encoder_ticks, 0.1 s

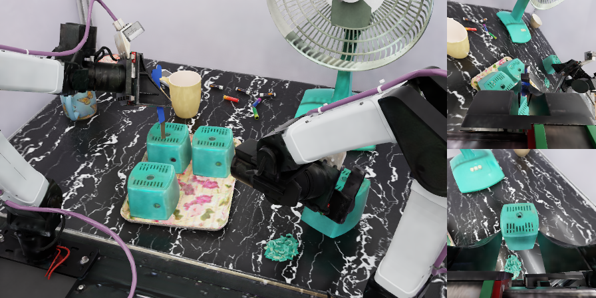R joints 63 87 46 -55 65 95, 224 -175 101, 79 -45 -41, -49 -87 1, 82. L joints 2 68 36 5 51 -11, 306 184 183, 59 -76 -28, -58 -64 51, 11. Camera -475 -183 714, 76 23 -61, 30 -95 0
2766,3033,2577,1419,2790,3132,82,2072,2817,2454,2108,2633,1923,11

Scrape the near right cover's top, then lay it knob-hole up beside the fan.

2748,3053,2533,1441,2835,3173,42,2072,2820,2452,2109,2633,1926,0
